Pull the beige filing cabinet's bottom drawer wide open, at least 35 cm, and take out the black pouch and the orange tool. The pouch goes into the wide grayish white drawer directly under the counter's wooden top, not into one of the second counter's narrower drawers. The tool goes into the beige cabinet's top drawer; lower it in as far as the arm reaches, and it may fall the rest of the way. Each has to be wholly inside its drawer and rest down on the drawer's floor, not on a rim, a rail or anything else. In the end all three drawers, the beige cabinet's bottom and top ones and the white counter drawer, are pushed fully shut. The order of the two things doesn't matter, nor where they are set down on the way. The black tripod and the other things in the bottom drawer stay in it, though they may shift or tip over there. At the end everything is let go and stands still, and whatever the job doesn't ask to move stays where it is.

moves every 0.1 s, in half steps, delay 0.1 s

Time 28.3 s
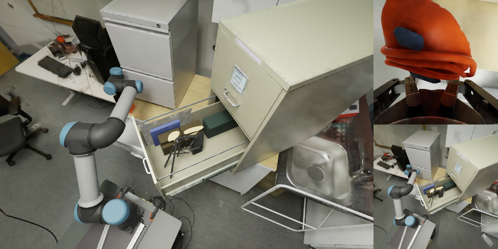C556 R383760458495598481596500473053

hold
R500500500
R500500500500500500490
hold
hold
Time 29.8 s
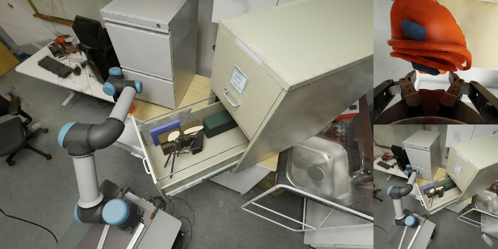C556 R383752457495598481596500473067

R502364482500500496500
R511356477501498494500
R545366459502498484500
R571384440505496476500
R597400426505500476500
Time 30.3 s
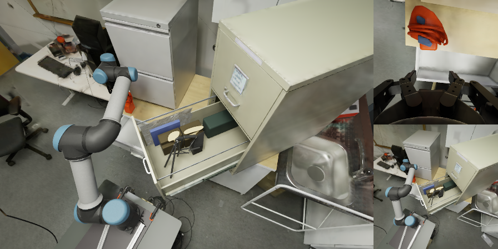C556 R389726450503598482596492474067

R601404427504504480500
R607408429501510488500
R607412429503512490500
R610416430502514496500
R610418430504514496500
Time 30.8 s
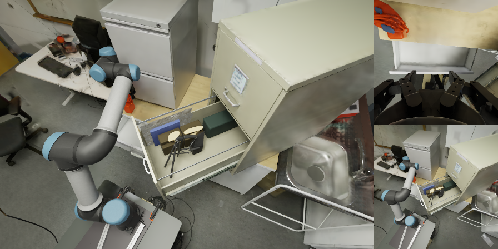C556 R412705434512598484593483468067

R613420428504516498500
R613422428506518499500
R613424428508520501500
R615426428508520501500
R615430424510522501500
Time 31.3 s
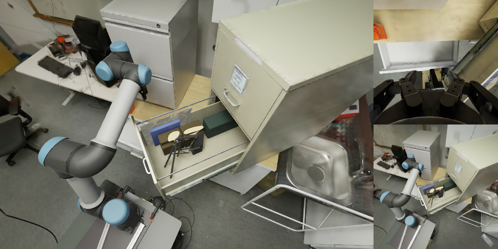C556 R437687418511599488588485455067

R617432423510524501500
R618438421512526503500
R620444421510526503500
R622456417511528505500
R622462417511530505500
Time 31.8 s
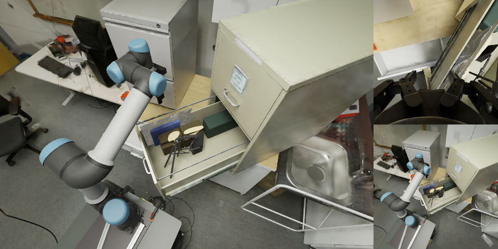C556 R463673401507600494577491437067

R624478413513532510500
R625490411511532509500
R625508409511532511500
R623516411509532511500
R622530413509532513500
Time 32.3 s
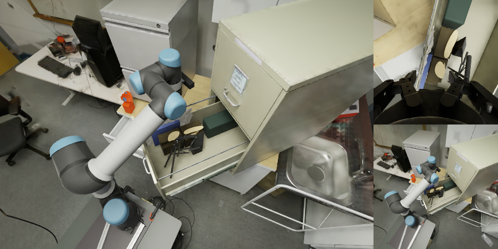C556 R491672381499600503560503420067

R622536415509530513500
R613562426507526511500
R603580439507522509500
R574614470503514506500
R553630494502506504500
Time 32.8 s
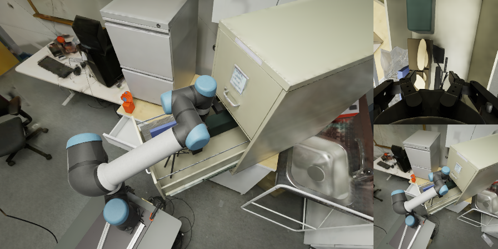C556 R515685366492599509542512410067

R529612509
R519578506
R510536503
R504520500
R502506500
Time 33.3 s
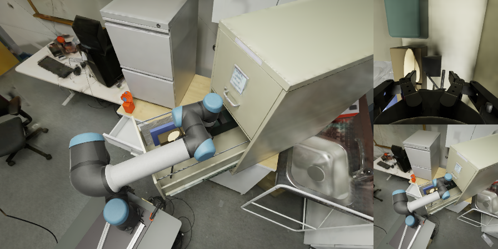C556 R519701367492599509542512410067

R502506500
R502504500
R502504500
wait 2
R500520500500500502485
R500538502498498504485
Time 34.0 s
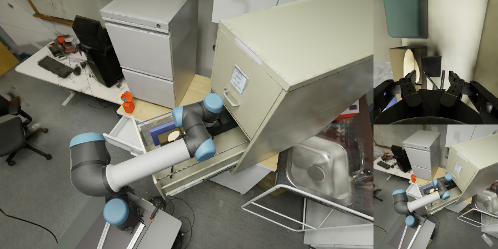C556 R519702367491599509542512410065

R500562502497496508487
R500572504495496511500
R496574502494496515500
R494568501492496517500
R492556499492496517500
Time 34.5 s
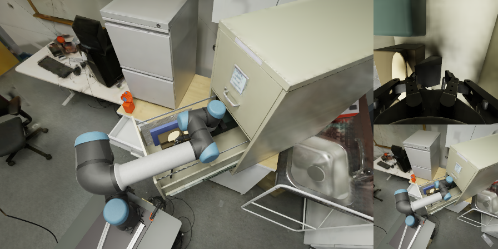C556 R518716367482598505544512411052

R490552499490498519500
R490544499492498517500
R492540501492498517500
R494522501495498509500
R496510502
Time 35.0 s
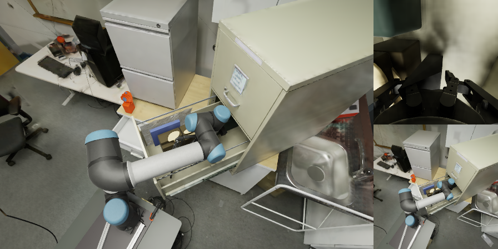C556 R517726367470595498543512411052

hold
hold
hold
R498496502500500500460
R500494500500500500460
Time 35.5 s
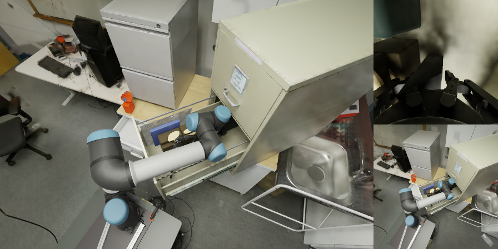C556 R516726367470595498544512411043

R500494500500500500460
R500496500500500500463
R500498500500500500464
R502498500500500500464
R506494503505502492464
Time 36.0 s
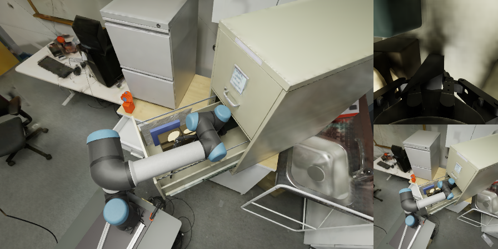C556 R517725367470595498544512411036

R511490505510502483490
R527470507518504468490
R541452509521506456490
R545418507521506456490
R540398502518506464490
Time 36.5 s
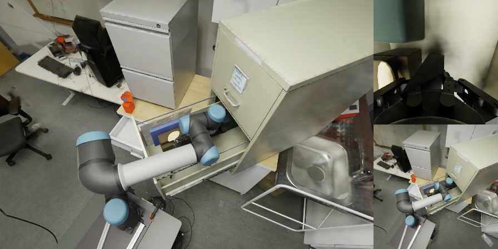C556 R523718369494599510544512411036

R527368497513504473490
R515354492511504477490
R503344490510504479490
R501344490510504479490
R481348492508504483490
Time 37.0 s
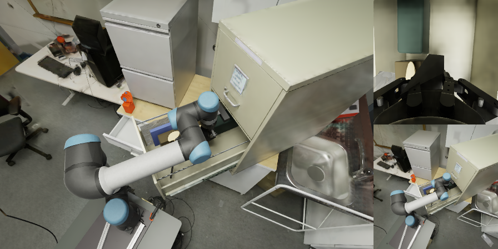C556 R526687369512597519544512411036

R462352494506504487490
R426378518505514492490
R403402543505524492490
R382428567505532492490
R381436571507532493490
